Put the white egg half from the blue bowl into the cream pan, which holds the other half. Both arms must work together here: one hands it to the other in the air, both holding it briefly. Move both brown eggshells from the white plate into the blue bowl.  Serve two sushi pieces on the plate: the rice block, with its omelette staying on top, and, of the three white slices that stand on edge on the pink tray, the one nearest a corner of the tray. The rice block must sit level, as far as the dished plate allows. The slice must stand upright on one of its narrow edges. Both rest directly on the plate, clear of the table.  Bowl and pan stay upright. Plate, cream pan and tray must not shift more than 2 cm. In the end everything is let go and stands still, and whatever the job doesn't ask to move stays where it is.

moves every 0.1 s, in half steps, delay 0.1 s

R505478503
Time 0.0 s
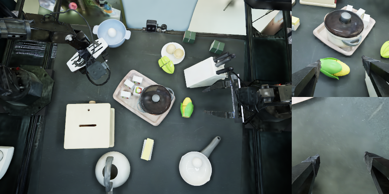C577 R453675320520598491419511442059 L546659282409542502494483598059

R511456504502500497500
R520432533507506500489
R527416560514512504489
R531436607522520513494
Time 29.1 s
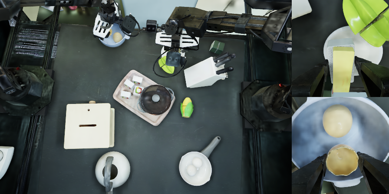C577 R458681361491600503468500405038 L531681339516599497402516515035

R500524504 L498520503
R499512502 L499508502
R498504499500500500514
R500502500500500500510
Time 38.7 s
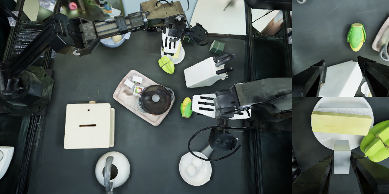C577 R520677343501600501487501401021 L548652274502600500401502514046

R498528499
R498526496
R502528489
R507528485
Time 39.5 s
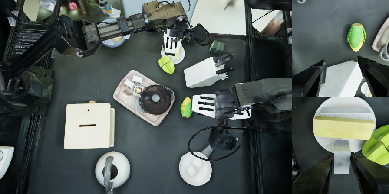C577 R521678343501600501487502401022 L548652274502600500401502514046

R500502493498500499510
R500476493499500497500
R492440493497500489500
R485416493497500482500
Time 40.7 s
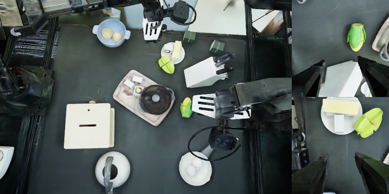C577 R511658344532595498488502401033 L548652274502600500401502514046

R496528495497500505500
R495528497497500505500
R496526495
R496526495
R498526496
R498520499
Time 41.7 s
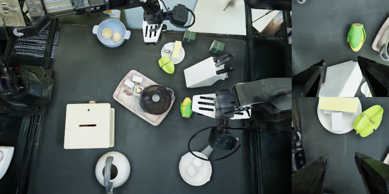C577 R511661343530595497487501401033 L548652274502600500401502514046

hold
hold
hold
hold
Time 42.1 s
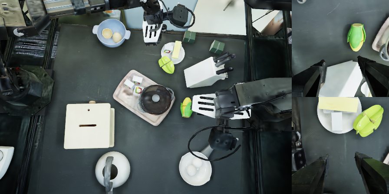C577 R511661343530595497488500401033 L548652274502600500401502514046

hold
hold
hold
hold
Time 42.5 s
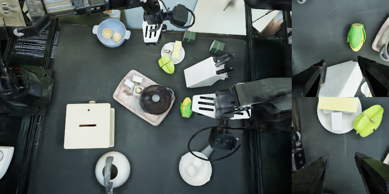C577 R511661343530595497488500401033 L548652274502600500401502514046

hold
hold
hold
hold
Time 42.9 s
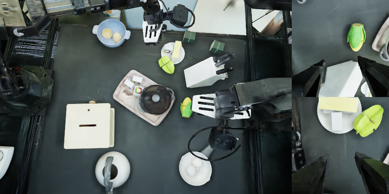C577 R511661343530595497488500401033 L548652274502600500401502514046

done
